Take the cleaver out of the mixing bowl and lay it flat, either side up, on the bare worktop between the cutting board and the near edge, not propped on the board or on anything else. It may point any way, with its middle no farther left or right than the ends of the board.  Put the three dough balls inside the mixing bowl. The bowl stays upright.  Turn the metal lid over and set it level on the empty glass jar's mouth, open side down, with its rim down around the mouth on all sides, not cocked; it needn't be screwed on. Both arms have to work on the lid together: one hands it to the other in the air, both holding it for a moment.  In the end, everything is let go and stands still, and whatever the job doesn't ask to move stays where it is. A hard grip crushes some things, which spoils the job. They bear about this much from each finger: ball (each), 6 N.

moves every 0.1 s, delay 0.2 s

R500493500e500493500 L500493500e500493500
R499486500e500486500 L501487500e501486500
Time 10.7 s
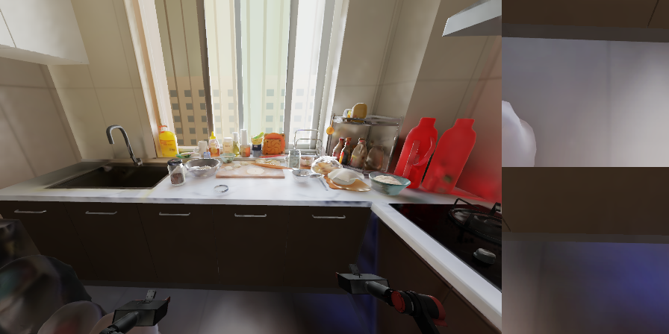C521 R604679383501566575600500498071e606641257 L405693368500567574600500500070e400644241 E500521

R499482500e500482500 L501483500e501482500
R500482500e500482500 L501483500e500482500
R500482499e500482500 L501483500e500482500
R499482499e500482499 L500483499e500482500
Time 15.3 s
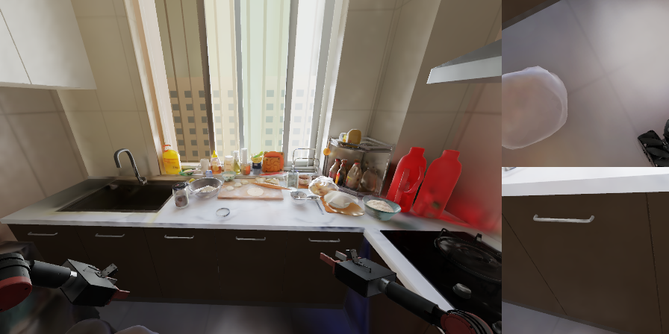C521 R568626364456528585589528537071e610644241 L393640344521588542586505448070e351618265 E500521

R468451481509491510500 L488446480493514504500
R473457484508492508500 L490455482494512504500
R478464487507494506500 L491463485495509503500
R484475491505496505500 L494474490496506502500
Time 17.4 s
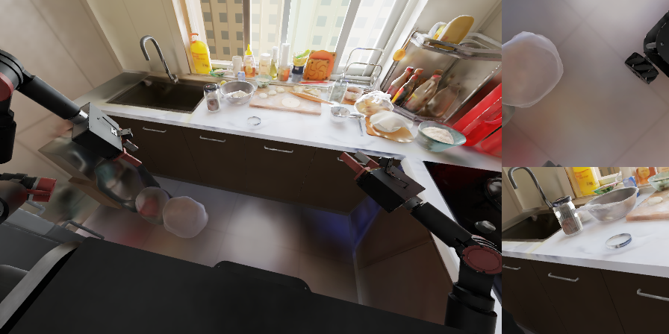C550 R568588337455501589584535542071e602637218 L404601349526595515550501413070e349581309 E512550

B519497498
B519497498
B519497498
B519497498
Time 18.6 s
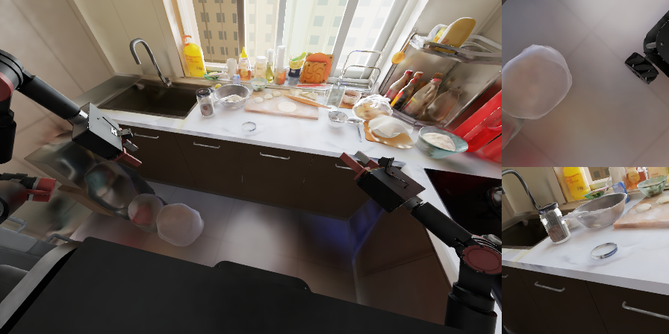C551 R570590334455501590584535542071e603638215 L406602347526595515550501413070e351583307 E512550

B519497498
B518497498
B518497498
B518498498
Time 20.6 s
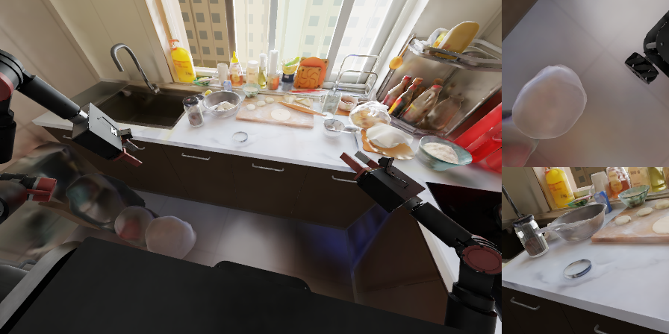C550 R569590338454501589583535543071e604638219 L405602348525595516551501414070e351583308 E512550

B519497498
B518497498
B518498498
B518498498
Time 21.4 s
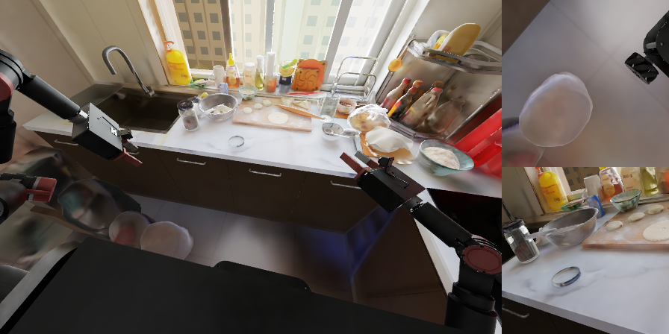C549 R572590338454501589583535543071e607638220 L407602348525595516551501414070e353583307 E512550

B519497498
B519497498
B519497498
B519498497
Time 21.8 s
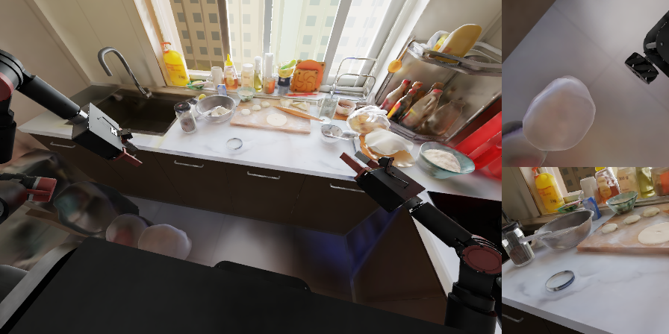C551 R570591331454501589583535543071e606640213 L406604341525595516551501414070e351584300 E512550

B519498498
B519498498
B519497498
B519497498
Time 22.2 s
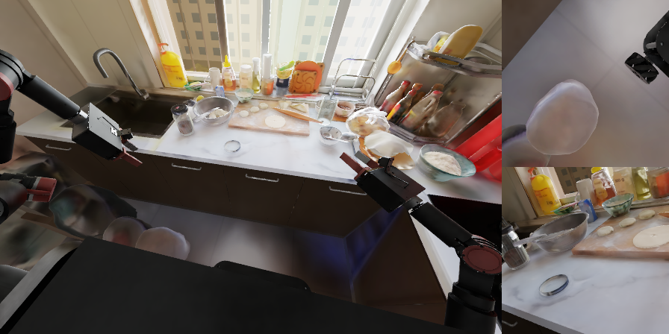C550 R571588334454501589583535543071e606636216 L406600345525595516551501414070e352581304 E512550

B519497498
B519497498
B519497498
B518497498
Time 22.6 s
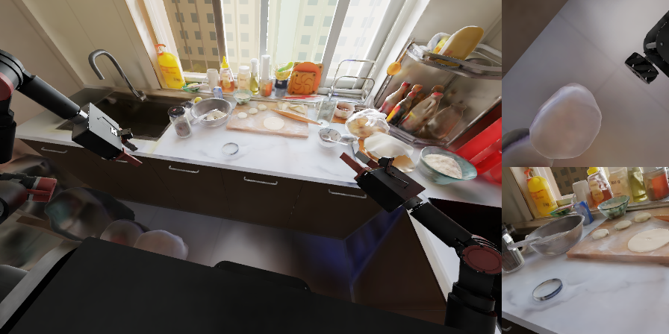C550 R569588336454501589583535543071e604636218 L405600347525595516551501414070e350581307 E512550

B518498498
B518498498
B519498498
B519497498
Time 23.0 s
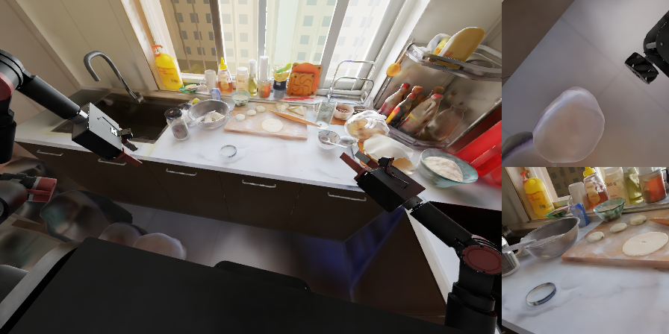C549 R574590333455501589584535542071e608638215 L410602345525595515550501414070e355583305 E512550

B519497498
B519497498
B519497498
B519498498
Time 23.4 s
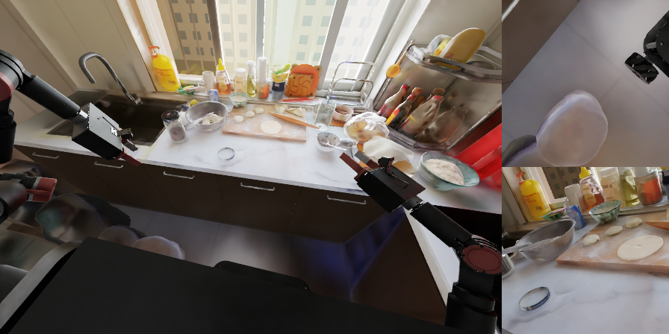C549 R569585336455501589584535542071e603633217 L405597349526595515550501413070e350578309 E512550

B519498498
B519498498
B519497498
B519497498
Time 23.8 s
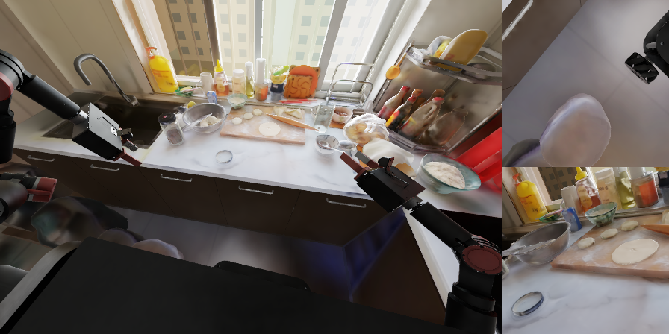C549 R569587339454501589584535543071e603636221 L404600350525595516551501414070e350580309 E512550

B519497498
B519497498
B519497498
B519497498
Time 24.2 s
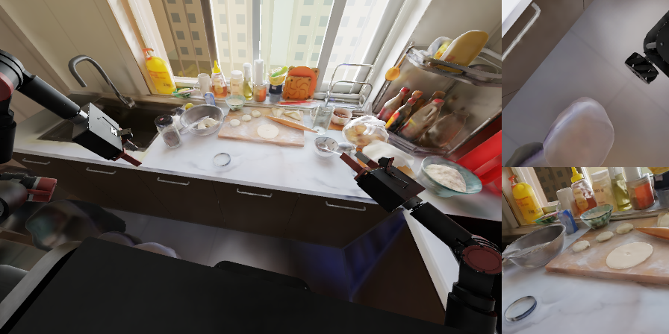C550 R572589336454501589584535543071e606637218 L407602347525595516551501414070e353582307 E512550

B519497498
B519498498
B519498498
B519498498
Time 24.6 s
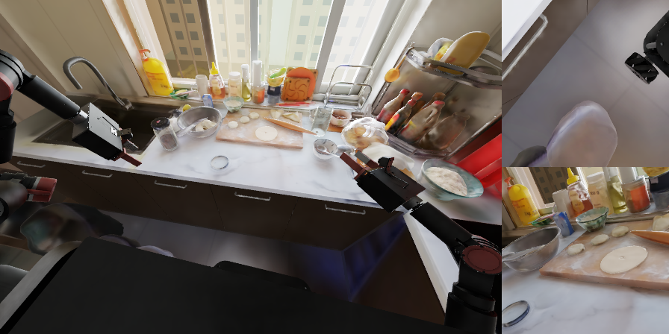C550 R570592333454501589583535543071e605640215 L406605344525595516551501414070e352585303 E512550

B519497498
B519497498
B518497497
B518497498
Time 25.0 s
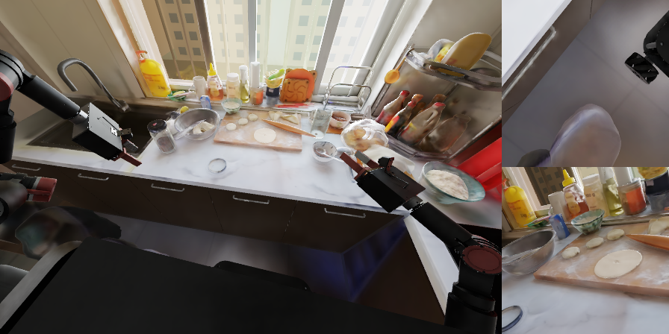C550 R574592334454501589584535543071e609640216 L410605345525595516551501414070e355585305 E512550

B518498498
B519498498
B519498498
B519497498
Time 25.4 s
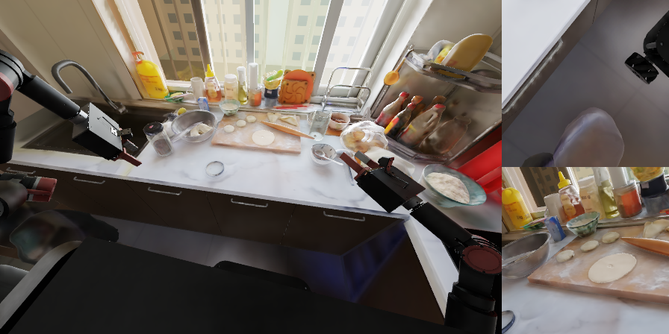C550 R570589334454501589583535543071e605637216 L406602345525595516551501414070e352582305 E512550

B519497498
B519497498
B519497498
B519497498
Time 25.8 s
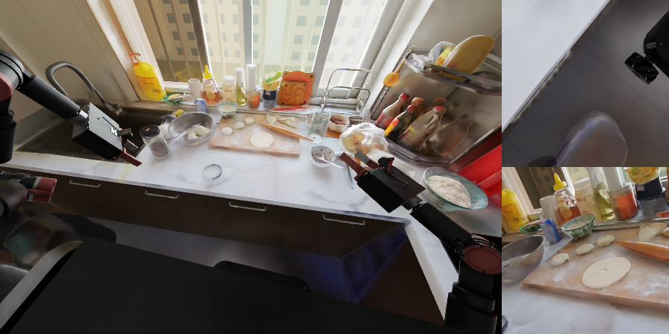C550 R572588337453501588583535544071e608636219 L408600347525595516552501414070e354581306 E512550

B519497498
B519498498
B519498498
B519498498
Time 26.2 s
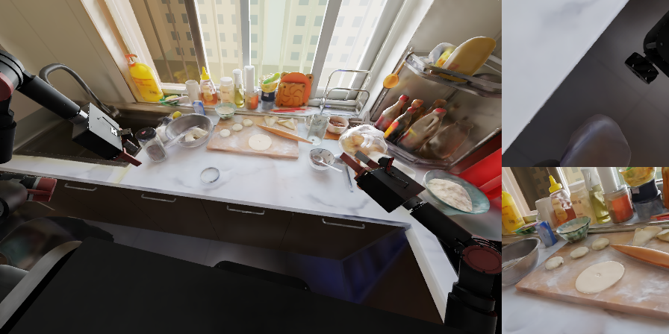C550 R567589335454501589584535543071e601637217 L403601347525595516551501414070e348582306 E512550

B519497498
B519497498
B519497498
B519497498
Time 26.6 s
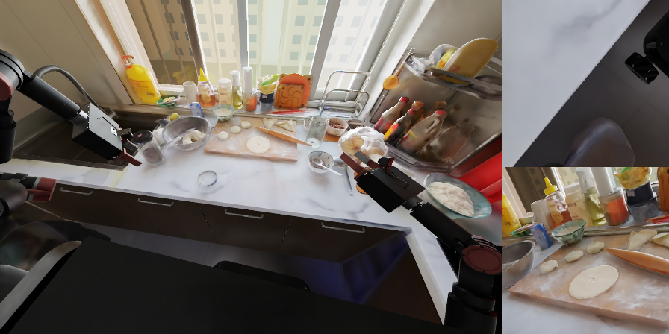C549 R569590336453501589583535543071e605638218 L405603346525595516551501414070e351583305 E512550

B519498498
B519498498
B519498497
B519497497
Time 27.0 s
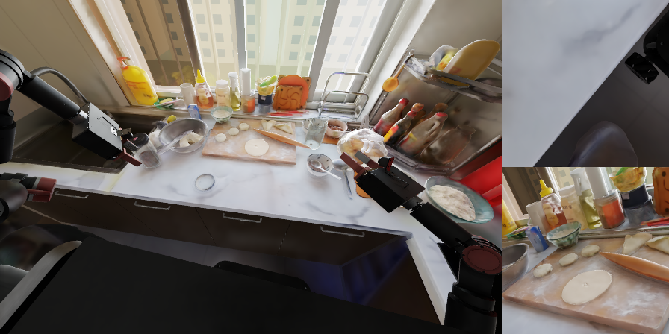C550 R569590333454501589583535543071e604638215 L404602343525595516551501414070e350583303 E512550

B519497498
B519497498
B519497498
B518497498
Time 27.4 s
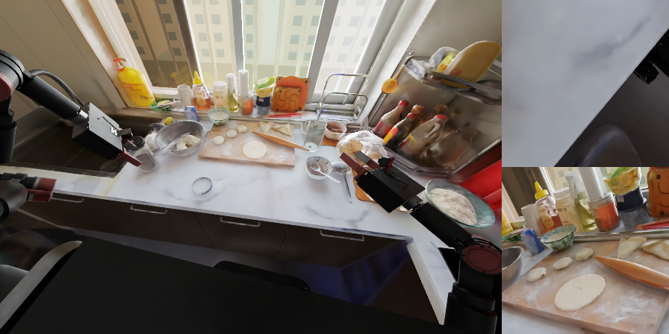C549 R574587337455501589584535542071e607635219 L410600350526595515550501413070e355580310 E512550

B518497498
B518498498
B519498498
B519498498
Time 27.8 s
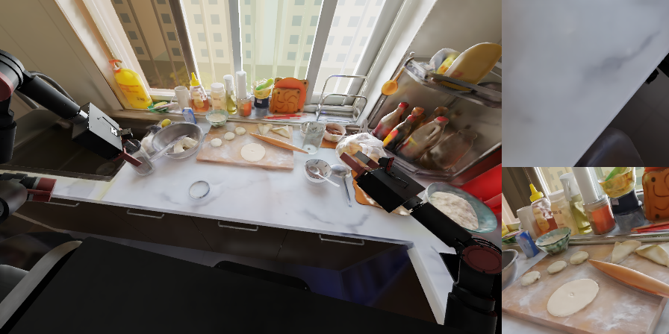C550 R568589334453501588583535544071e604637216 L404602343525595516552501414070e350582302 E512550

B519497498
B519497498
B519497498
B519497498
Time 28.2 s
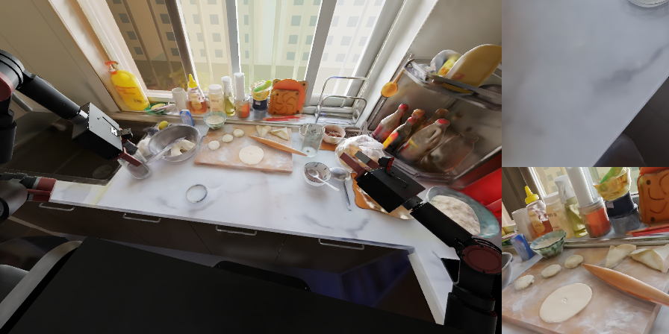C549 R571591334454501589583535543071e606639216 L407603345525595516551501414070e353584304 E512550

B519498498
B519498498
B519498498
B514498499
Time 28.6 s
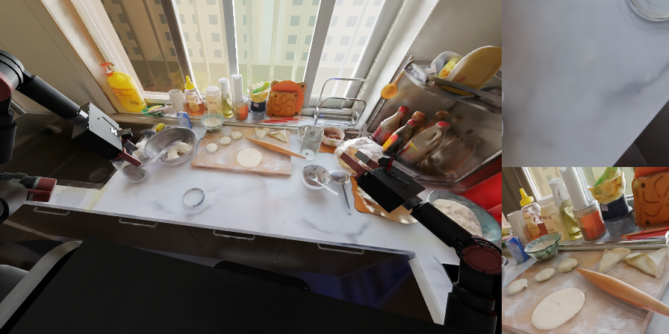C550 R569585334454501589583535543071e604633216 L405597345525595516551501414070e351578305 E512550

B509498499
hold
hold
hold
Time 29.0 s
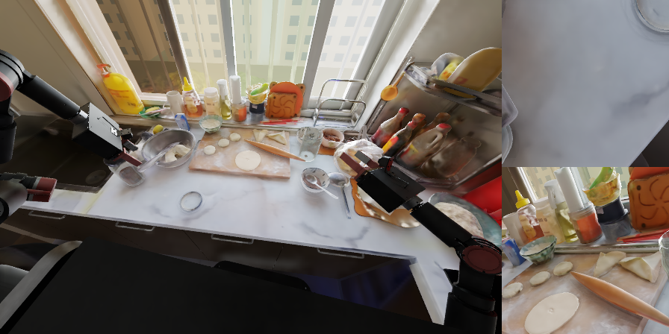C550 R572589331454501589583535543071e607638213 L408602342525595516551501414070e353583301 E512550

hold
L503504499
L506508498499500501500
L513516496
L518523496499501502500
L525533494498501503500
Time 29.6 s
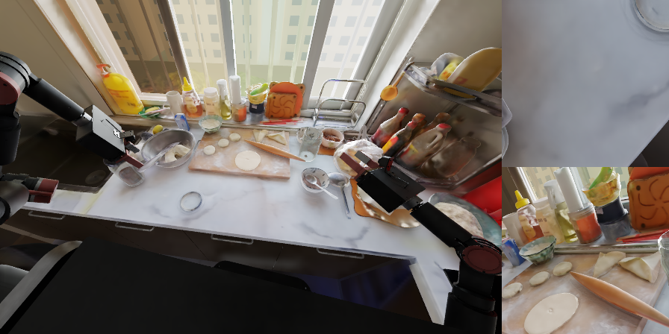C550 R572589331454501589583535543071e607638213 L409605341524596515551500414070e354584301 E512550

L530538492498501503500
L533542491498501502500
L535544491498501503500
L534543491498501503500
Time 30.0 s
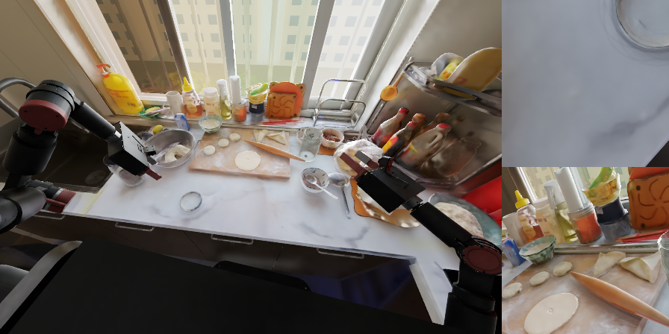C550 R572589331454501589583535543071e607638213 L420619339521597512550500414070e361592303 E512550

L533541491498501503500
L527534492
L522527494499501502500
L515518496
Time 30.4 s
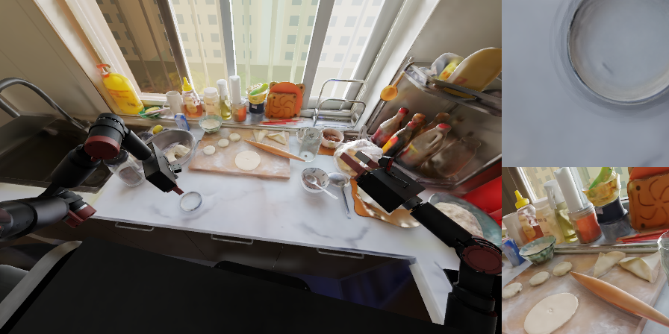C550 R572589331454501589583535543071e607638213 L434636335517598510549500413070e370603304 E512550

L510512497
L504505499
hold
hold
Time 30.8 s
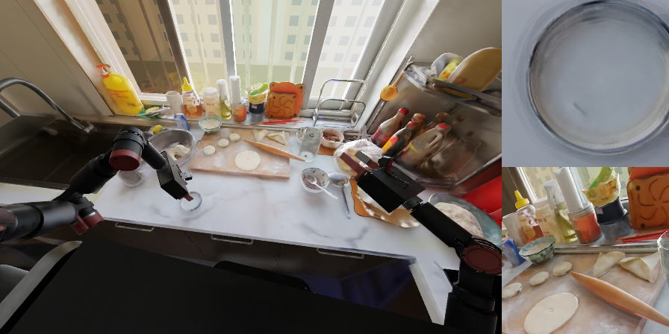C550 R572589331454501589583535543071e607638213 L440643333515598509549500413070e375608303 E512550

hold
L499503502500500500495
L496506505500500500495
L492511510500500500490
L489516514500499500490
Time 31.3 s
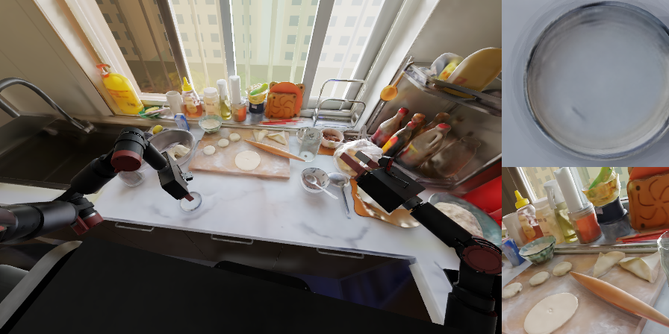C550 R572589331454501589583535543071e607638213 L440644334515598509549500413067e375608302 E512550

L490516512500499500490
L492514508500500500490
L496513504500500500490
L498513502499500500490
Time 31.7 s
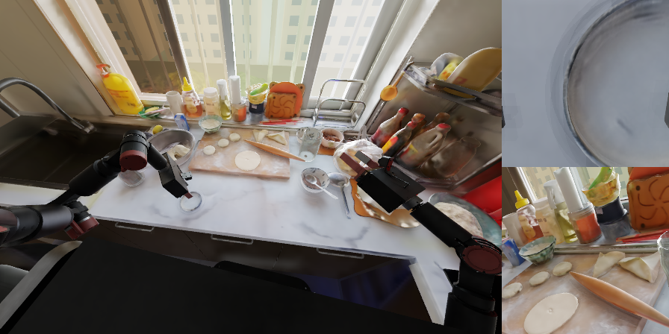C550 R572589331454501589583535543071e607638213 L436650339516598509549500413054e372609300 E512550

L499511501499500500490
L500509500500500500490
L500504500500500500490
L500501500500500500490
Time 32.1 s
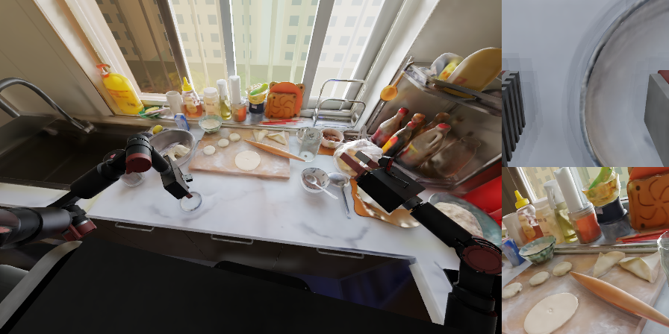C550 R572589331454501589583535543071e607638213 L435655340516598508549500413040e371610298 E512550

L500500500500500500490
L500500499500500500490
L500499499500500500490
L500499500500500500490
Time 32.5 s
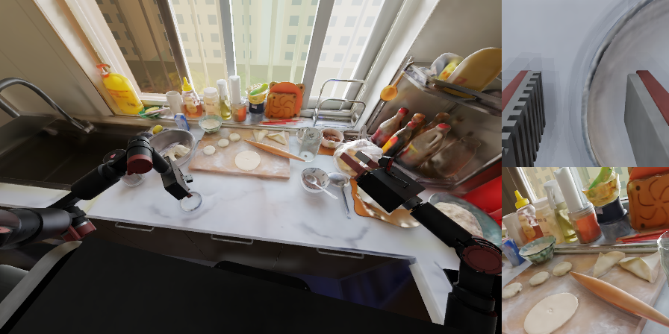C550 R572589331454501589583535543071e607638213 L435656340516598508549500413026e371610297 E512550

L500500500500500500490
L500500500500500500492
L500499500500500500494
L500499500500500500495
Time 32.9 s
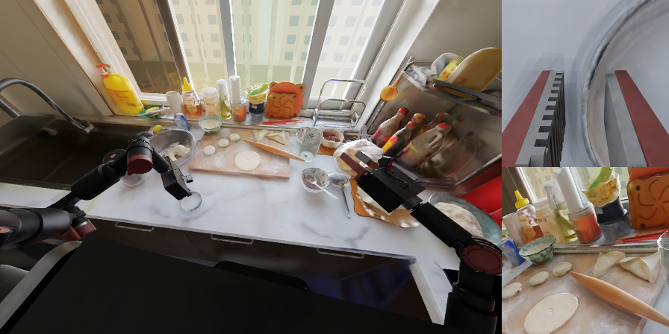C550 R572589331454501589583535543071e607638213 L435656340516598508549500413012e371610297 E512550

L500500500500500500495
hold
hold
hold
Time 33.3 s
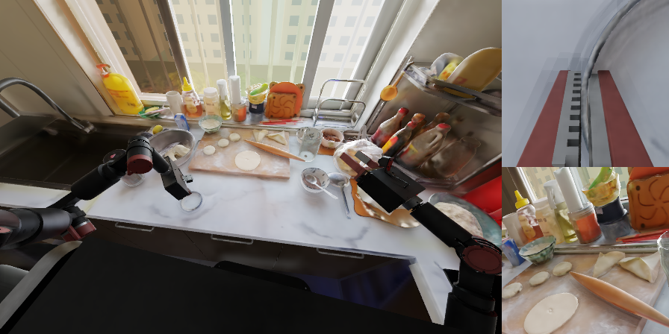C550 R572589331454501589583535543071e607638213 L435656340516598508549500413002e371610297 E512550

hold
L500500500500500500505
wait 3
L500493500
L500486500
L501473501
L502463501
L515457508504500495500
